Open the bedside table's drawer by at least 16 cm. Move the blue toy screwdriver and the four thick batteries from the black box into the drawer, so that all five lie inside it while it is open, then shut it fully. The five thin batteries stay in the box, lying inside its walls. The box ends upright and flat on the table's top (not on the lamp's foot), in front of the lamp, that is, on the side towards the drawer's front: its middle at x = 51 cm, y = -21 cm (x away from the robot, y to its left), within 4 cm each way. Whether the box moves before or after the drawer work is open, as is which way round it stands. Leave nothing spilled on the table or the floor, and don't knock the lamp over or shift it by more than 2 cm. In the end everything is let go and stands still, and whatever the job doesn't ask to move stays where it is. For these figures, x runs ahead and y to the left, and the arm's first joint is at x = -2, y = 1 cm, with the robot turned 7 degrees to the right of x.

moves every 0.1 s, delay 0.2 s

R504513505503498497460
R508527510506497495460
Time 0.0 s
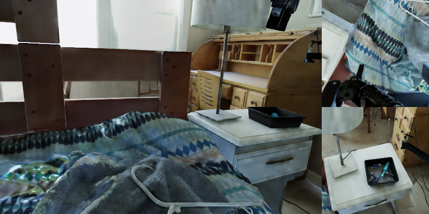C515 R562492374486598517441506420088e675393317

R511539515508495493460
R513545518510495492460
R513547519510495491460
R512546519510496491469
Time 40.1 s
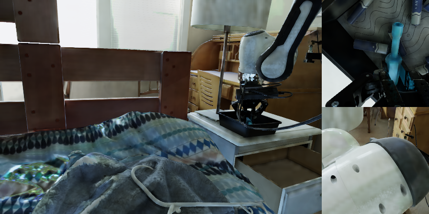C515 R593571462518596523403513520023e622425379

R501498497
R501498497
R501498497
R501498497
R500498497
R500498498
R500499498
R500500498
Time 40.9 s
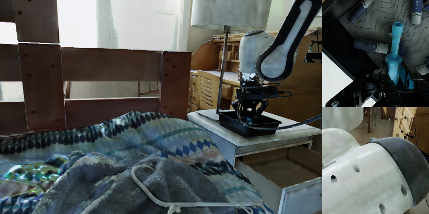C515 R594570462518596522403514520023e622424379

hold
hold
hold
hold
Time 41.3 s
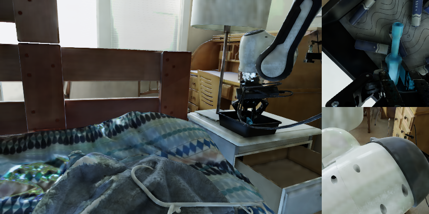C515 R594570461518596522403514519023e623423378

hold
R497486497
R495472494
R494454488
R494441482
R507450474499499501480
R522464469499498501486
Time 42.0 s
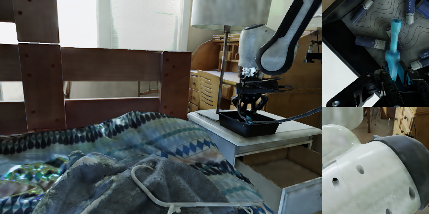C515 R591561460518596522403514520015e625419375

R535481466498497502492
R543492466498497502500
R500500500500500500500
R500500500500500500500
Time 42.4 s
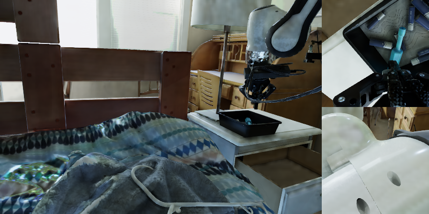C515 R597552450517597519403513518001e631410368

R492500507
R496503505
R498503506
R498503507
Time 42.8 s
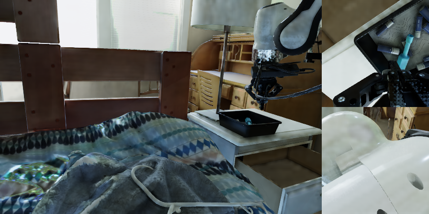C515 R598552448516597519402513518001e634408367

R498503507
R493507514502504501536
R490511521503506503536
R487514525503507504533
R489514523503506503523
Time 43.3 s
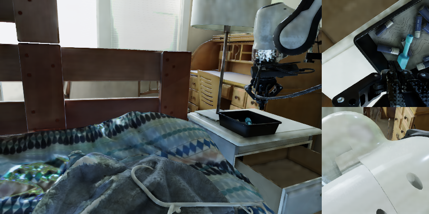C515 R597552449515597519403512519013e633408367

R489514523503506503514
R488513521504506503505
R488512520504505504500
R488511519504505504500
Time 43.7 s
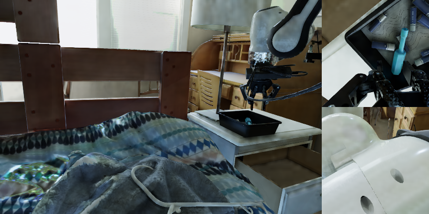C515 R596554453515597519403510524037e631411370

R490511518503505504500
R490510518503505503500
R490510518503504503500
R490509516503504503500
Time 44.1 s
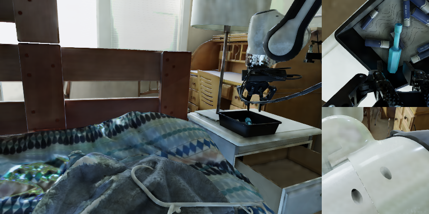C515 R594556456513597520404508527037e629413371

R492508513503503503500
R493507511502503502500
R494506510502502502500
R495505509502502502500
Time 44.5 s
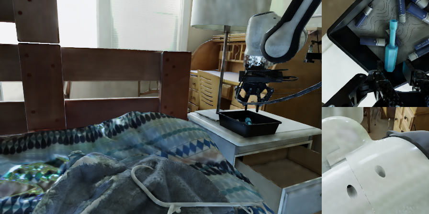C515 R593557458513597520405507529037e628414372

R495505509502502502500
R496505508
R498504506
R499502503
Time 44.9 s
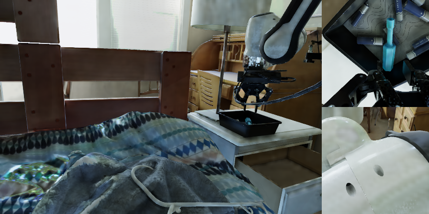C515 R592558459512597521405505531037e628415373

hold
hold
R500498499
hold
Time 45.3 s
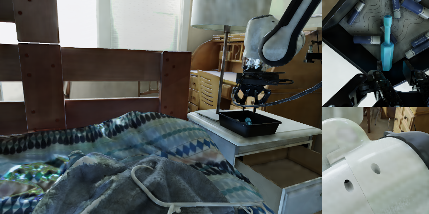C515 R591559460511597522405504531037e627417374

R501498499
R501499499
R501499499
R501499499
R501499499
R501499499
R503508498500498500500
R505516498500497500500
R506518498500497500500
R506522499499497500500
R505522501
R504520502
R503517504
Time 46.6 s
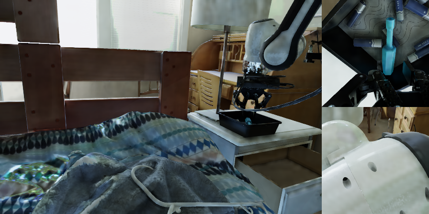C515 R593563460511597522405504531037e626418376

R501512504
R500511505
R499511506
R499513506
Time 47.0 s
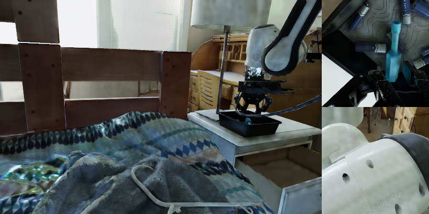C515 R594566459511597521405504531037e626420377

R500513507
R500511506
R499509506
R499506505
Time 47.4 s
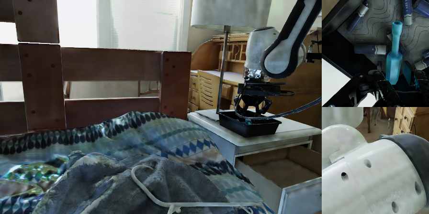C515 R594569460511597521405504530037e625422378

R499505504
R499504504
R499504504
R499504504
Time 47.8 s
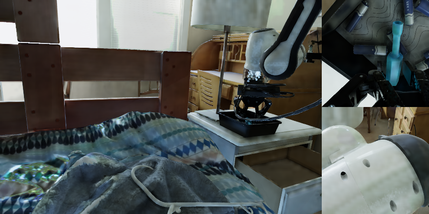C515 R594569460511597522405504530037e625422379

R499503503
R499503501500499500464
R499501500500500500464
R500500499500500500467
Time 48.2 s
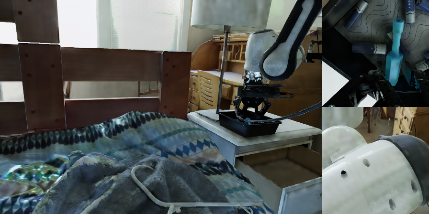C515 R594570461511597522404504528034e625423379

R500499499500500500477
R500499499500500500478
R500499499500501500478
R499485496500501500478
R497471493
R497452487
R499435479
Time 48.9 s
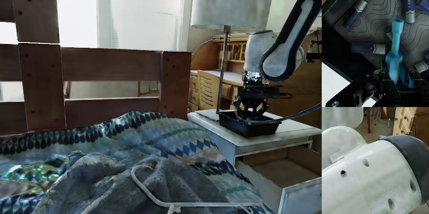C515 R593569462510597522404503528023e625422378

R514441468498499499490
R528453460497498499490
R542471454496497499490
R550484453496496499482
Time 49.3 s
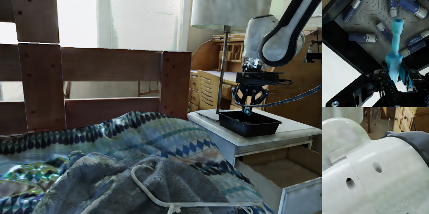C515 R591555459508597523404502527019e629415373

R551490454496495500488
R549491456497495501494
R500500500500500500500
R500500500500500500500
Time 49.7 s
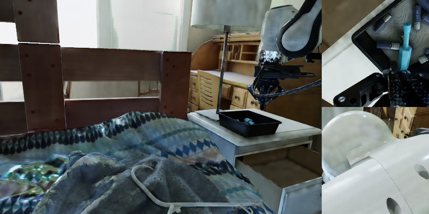C515 R603553449508598519403503524001e636408368

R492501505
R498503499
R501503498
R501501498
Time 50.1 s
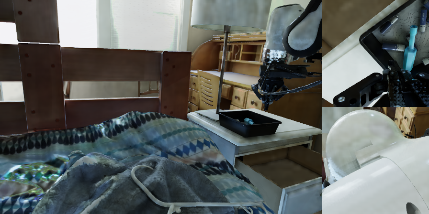C515 R603553450507598520403503523001e637407368

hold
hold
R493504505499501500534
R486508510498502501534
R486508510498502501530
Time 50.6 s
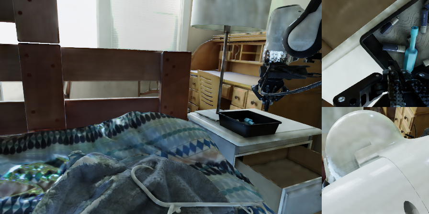C515 R603553450507598519403503523004e637407368

R486510513497501501521
R488510513497500501512
R489509513497500501500
R491508512
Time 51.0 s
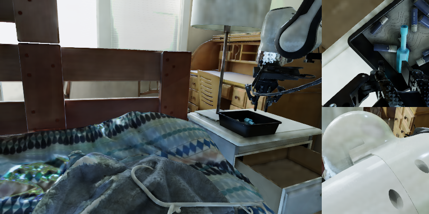C515 R598555452506598518403501525035e635410371

R492507510
R493506508498499501500
R493505507
R494505507
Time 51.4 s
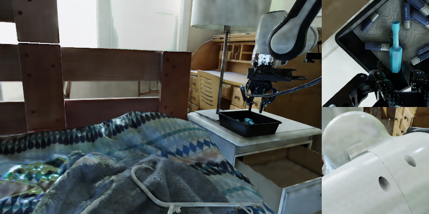C515 R594557455504598517403500525035e634412374

R495504507498500500500
R497503505
R499502503
R500501502
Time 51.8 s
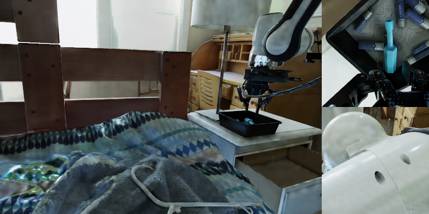C515 R592558457503599516403499526035e633414375

hold
hold
hold
hold
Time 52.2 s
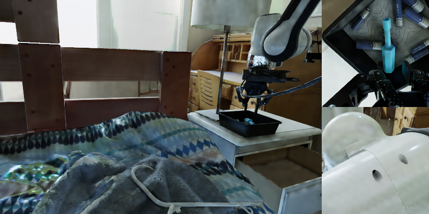C515 R592558457504599516403499526035e632414376

hold
hold
hold
hold
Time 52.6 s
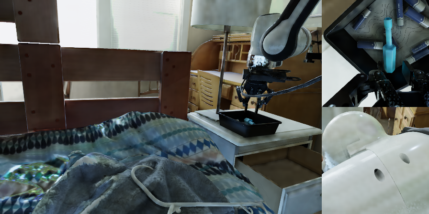C515 R592558457504599515403500525035e633415376

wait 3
R500511503500496501500
R500520505500493501500
R500525507500492501500
R500526509501494501500
R498524509501496502500
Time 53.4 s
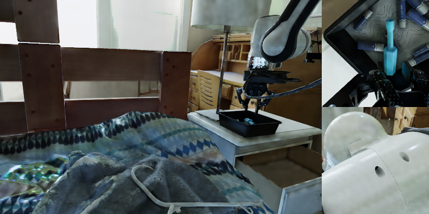C515 R593562457503599514402501520035e633416378

R497519508502498502500
R496515506
R496509505
R497508504
